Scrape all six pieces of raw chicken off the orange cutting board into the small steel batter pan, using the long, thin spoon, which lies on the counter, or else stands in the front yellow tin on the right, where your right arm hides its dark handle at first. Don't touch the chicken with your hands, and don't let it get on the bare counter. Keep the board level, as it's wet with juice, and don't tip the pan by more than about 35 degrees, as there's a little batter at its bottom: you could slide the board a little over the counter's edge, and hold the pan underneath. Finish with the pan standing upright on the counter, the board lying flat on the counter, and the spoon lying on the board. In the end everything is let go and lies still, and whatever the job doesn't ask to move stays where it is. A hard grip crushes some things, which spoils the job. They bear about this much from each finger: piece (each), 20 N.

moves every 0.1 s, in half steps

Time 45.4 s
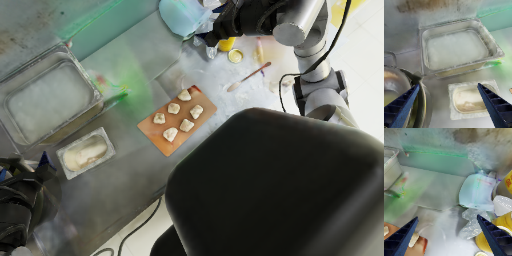C578 R507635361431558544555502584104e591635307 L388632258462556574590505542104e431635165

R497506495495504496500 L500510500495500496500
R493510486489508491500 L500518497489500491500
R484518473479516482500 L500536494479498482484
R477526462471522475500e474428567 L498552493471498475484
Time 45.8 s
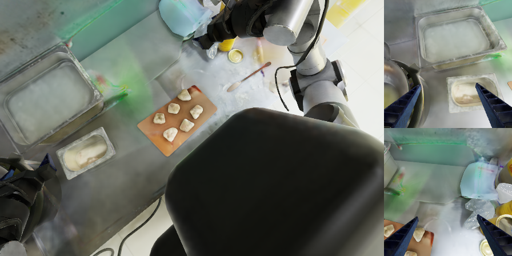C578 R505638357441569542564507577104e586631313 L388638257468567566590501543093e427630167

R473528455468524473500e459414573 L498564493465498470477e452436516
R477536454465526467500 L497568492461496466485e449426522
R472534452465526467500 L495570488459496468478
R469532453464528469500e430410548 L496570489459496468485
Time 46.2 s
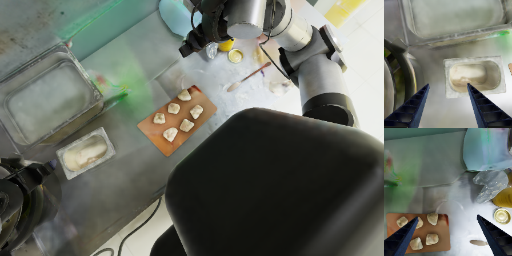C578 R500644348463587532578510562104e575617325 L388650255483586547589493545068e419620172

R475532455465528467500e433408538 L498566490464496469481e469452558
R476532458465528467500 L498558493465496470487e475452560
R476530458465528470500 L492542491474496481489
R477530459467528471500 L497526497485498487495
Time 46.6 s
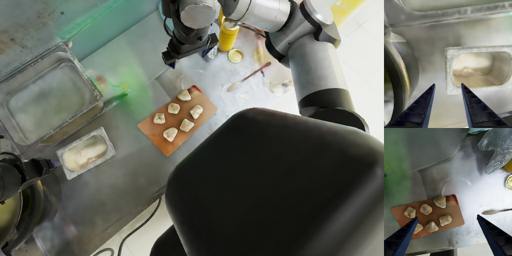C578 R494652337491599509592505540104e559603330 L388663253501597524586487549046e414612184

R484522473477520480500 L500512497492500493500
R490514484485512487500 Le493472496
R497506492492506493500e484480500 Le494472489
Re496484502 L494500498
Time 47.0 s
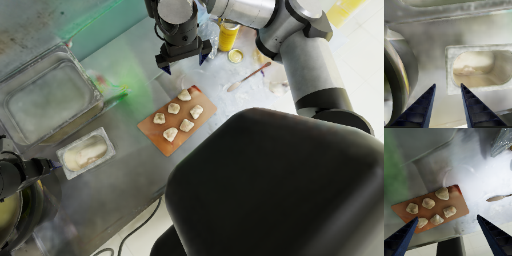C578 R492655333500600499594501533104e552599330 L388663253503598522586486549045e414609185

hold
hold
hold
hold
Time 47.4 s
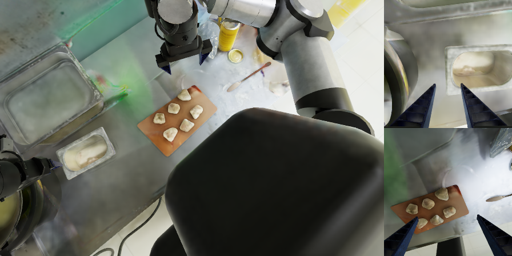C578 R493655334500600500595500533104e552598330 L388664253503598522586486549045e414609185

hold
hold
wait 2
R500512500
R498524499500498500500
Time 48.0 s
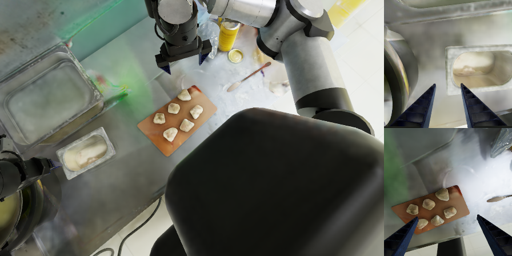C578 R492655334499600500595501532104e552598330 L388664253503598522586486549045e413609185

R500554497501494498500
R497576495501490498500e506508500
R499594492498490499500e504512498
R501596498500490497500
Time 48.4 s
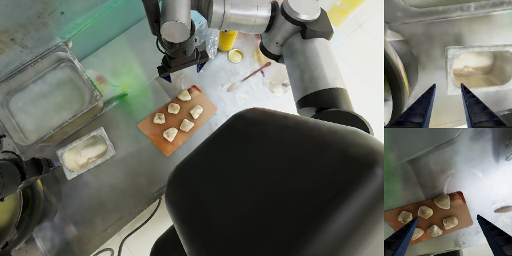C578 R491669333499600500593501537104e553601330 L388664253503598522586486549045e413609185

R500594494500492497500
R498588490498492499500
R500562494498494499500
R501542496498496499500
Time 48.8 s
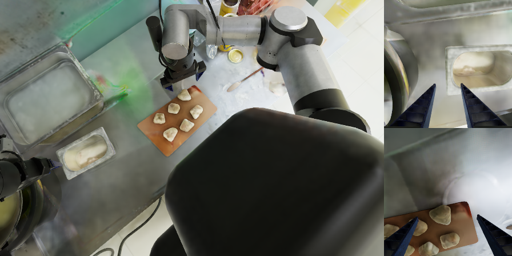C578 R491686332500600500591500542104e552609328 L388664253503598522586486549045e413609185

R498518499
R501508498
hold
hold
R498506499
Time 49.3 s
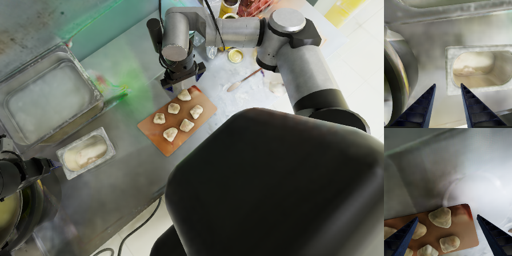C578 R491688332500600499590500543104e551610328 L388664253503598522586486549045e413609185

R500510500
R501512498
R501512498
R501512498
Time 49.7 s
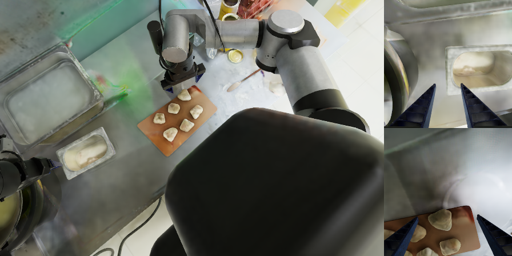C578 R491690332500600499590500543104e551611327 L388664253503598522586486549045e413609185

R500512500
R501512498
R501510498
R501510498
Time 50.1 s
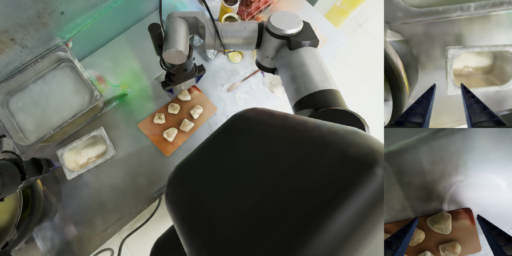C578 R491692332500600499590500543104e551611327 L388664253503598522586486549045e413609185

R500512500
R500512500
R501508498
R501508498
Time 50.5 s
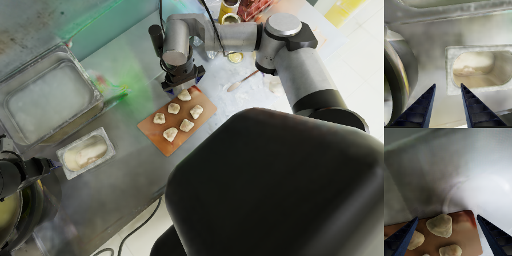C578 R491693332500600499590500543104e551612327 L388664253503598522586486549045e413609185

R500508500
R500508500
R501508498
R501510498
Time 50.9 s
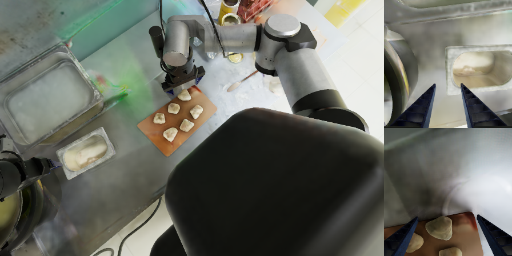C578 R491695332500600499590500543104e551613326 L388664253503598522586486549045e413609185

R501510498
R500510500
R500508500
R501508498
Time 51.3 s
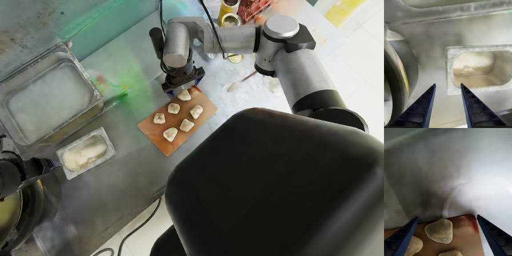C578 R491696332500600499590500543104e551613326 L388664253503598522586486549045e413609185

R503510500
R501510498
R500500500
hold
R500498500
hold
R504500493
R509504487500502500500
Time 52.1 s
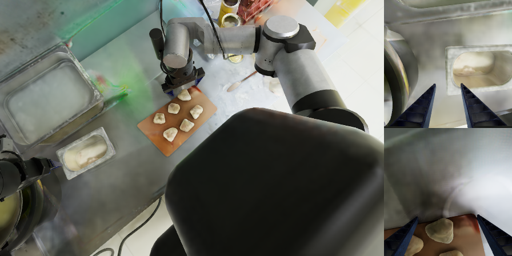C578 R491696331500600499590501543104e551614326 L388664253503598522586486549045e413609185

R505506467
R497508448500504500500
R490508428
R487506420498500499500
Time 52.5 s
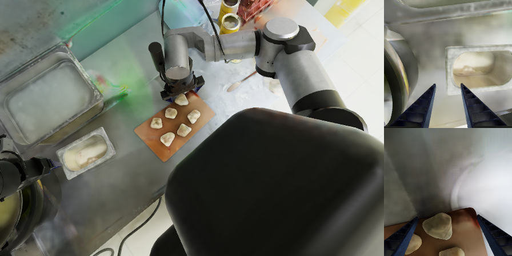C578 R490696325499600501592500540104e551615326 L388664253503598522586486549045e413609185

R493502444e490512494
R500500500500500500500
R500500500500500500500
R504500517506512500500
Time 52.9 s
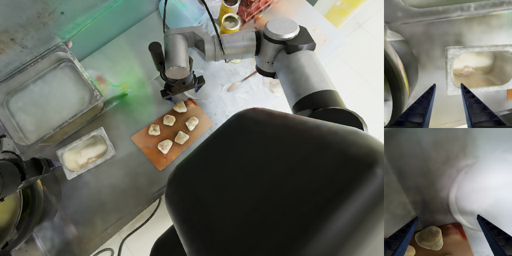C578 R490696324499600502593500537104e552615326 L388664253503598522586486549045e413609185

R496500480
hold
hold
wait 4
R505488504
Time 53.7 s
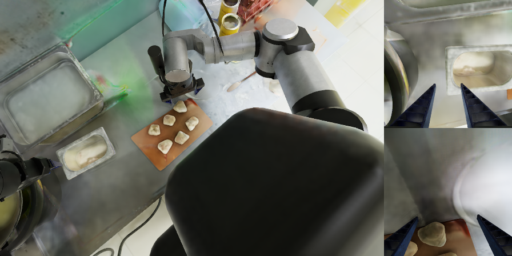C578 R489696323499600502593500537104e551615326 L388664253503598522586486549045e413609185

R508476507
R516456512500494500500 L514500502500508500500
R524442515498488499500 L527500502499514502500e496478489
R546454523500472500490 L556502506496530505506e496474489
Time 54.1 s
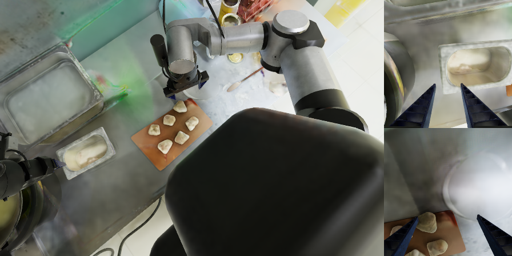C578 R495687326500600501590499545102e556610328 L392663253504598521589487543046e413607184

R563470528500456500490 L573500507493544508506
R583488529500446497486 L592498513493554508509
R586494529500440497490 L597498512493556508506
R592500529498438496486 L600498515493558508509e496484523
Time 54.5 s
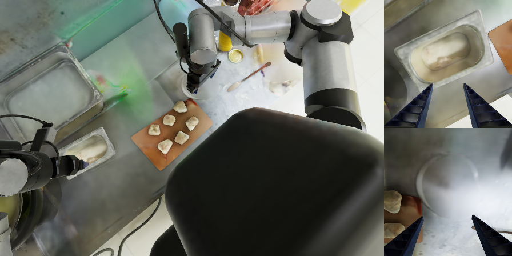C578 R509684332501600502568498573086e568605329 L407663255505599516599493513055e413606185

R592500529497438497490 L600498515492558506506e495476530
R592498529497438497486 L595498513493556508509
R590498530500440497490 L597500512493556508506
R589498529500440497485 L596512514493554508506
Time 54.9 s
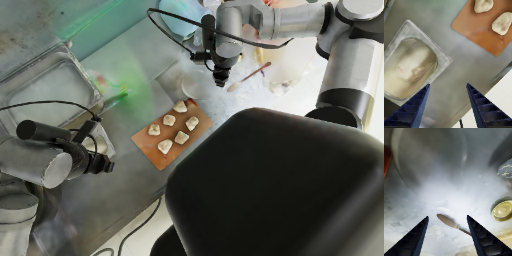C578 R531684339503600502521497598065e586596327 L430663258505600508595498469067e413604195

R592498529497438497490 L593524517495552506500e506494558
R592498529497438497486 L589544516495548506500e509496560
R592500531500440497490 L585556518493546508500
R592502529500442497486 L586564516493544505500
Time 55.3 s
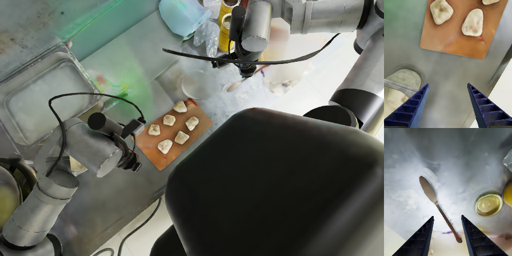C578 R547684346503600503479498598049e597587322 L445671262502600503582500442069e415606206

R593502527498442496490 L579566515495540503500
R585510530498456496491 L559564511497528503500e522512548
R578520532498472499495 L542562510497516503500e517504536
R568530532498488499500 L519546506497508503500
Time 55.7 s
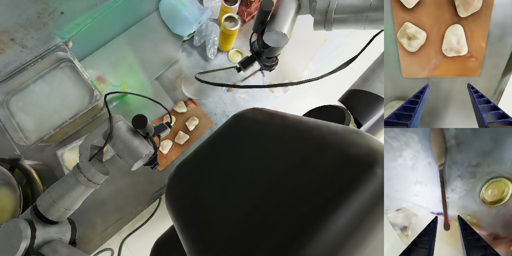C578 R564686352504600503447499585036e604578317 L458684265500600501568500427069e420610216

R559534532 L510532501
R537528521 L501516498
R525518514 L504508498
R509510505 L503502500e497490503
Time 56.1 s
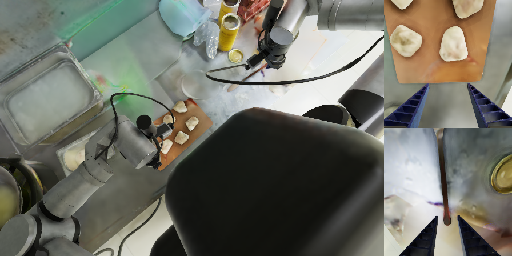C578 R574691357505600503447500585036e604579316 L459688265500600500567500426069e421612218

R502504501 Le497488503
hold
hold
hold
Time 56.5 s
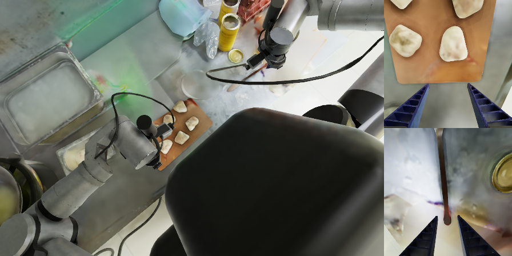C578 R574691357505600503447500585036e604580316 L459688265500600500567500426069e421611218

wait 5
R500504500 L502504501
R500508500 L502508501
R501508498 L502512501
R503508497 L502514501
R503508497 L503512500
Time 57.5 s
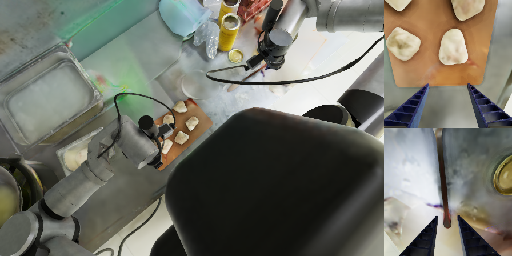C578 R573692357504600503447500585036e604581316 L459690266500600500567500426069e421611218

R501508496 L502510501
R501508498 L502512501
R500510497 L502514501
R503510497 L501512498
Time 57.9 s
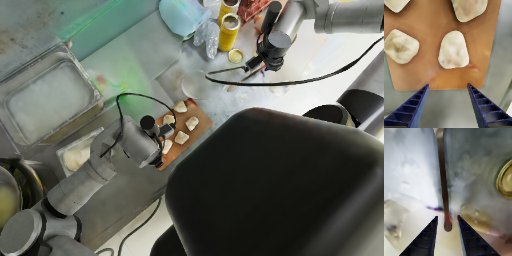C578 R573694357504600503447500585036e604582317 L460692266500600500567500426069e422612219

R503506497 L501508498e499496502
R503506500 L500508500
R501508498 L497508500
R503508500 L497508500
